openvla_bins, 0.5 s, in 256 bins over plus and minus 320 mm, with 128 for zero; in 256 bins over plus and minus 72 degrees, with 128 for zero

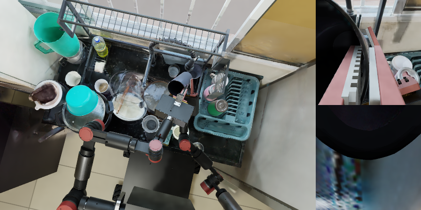R 119 -111 1086, -4 -94 -34, 88 13 -46, 70. L 115 -58 1020, 42 -72 56, 90 40 -17, 4. Camera 1422, 0 -12 -99

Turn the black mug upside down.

128 128 127 128 128 128 93 128 128 128 128 128 128 0
